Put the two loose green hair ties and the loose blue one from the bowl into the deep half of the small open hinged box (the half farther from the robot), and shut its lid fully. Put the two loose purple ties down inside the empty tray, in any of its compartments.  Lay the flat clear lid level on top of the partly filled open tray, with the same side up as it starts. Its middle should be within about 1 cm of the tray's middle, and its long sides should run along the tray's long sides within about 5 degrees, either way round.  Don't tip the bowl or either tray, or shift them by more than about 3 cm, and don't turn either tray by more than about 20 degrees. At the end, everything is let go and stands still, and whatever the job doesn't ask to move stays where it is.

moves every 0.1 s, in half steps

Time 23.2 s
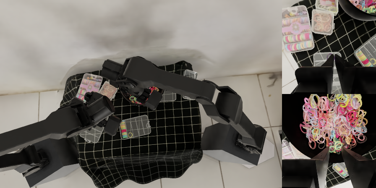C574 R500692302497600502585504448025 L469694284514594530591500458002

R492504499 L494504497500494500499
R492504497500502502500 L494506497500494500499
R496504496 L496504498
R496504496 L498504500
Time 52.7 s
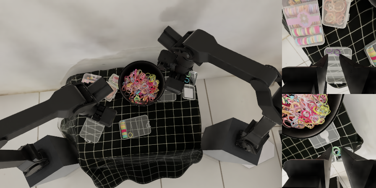C574 R540688321495600502538500593014 L462693286501600507592502461025

R526514504 L504502498
R526516504498500496500 L504502500498500502500
R524514502 L502502500
R524514502 L502504498496500502500
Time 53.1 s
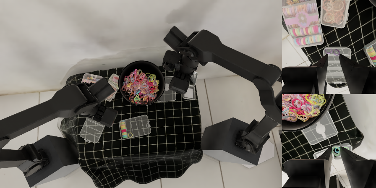C574 R545691321496600501538501593014 L462694286500600506592503460025

R526516504500500498500
R526514504500500496500
R514508503
R512506503 L502500498
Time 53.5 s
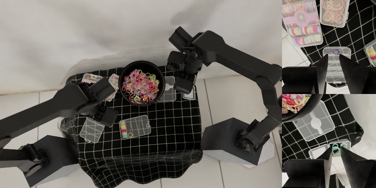C574 R549693322498600501538500593014 L463694285500600505592503460025

R516508503 L502502500
R516510503500500498500 L502502500498500502500
R514508501
R512506501 L502502500
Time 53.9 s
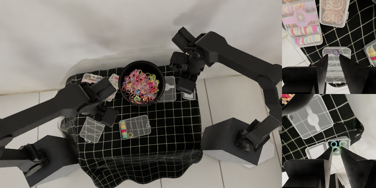C574 R552695322498600500538500593014 L463694285499600505592503460025

R514508501498500498500
R512506503
R508504501
R506504501 L504502500496500502500
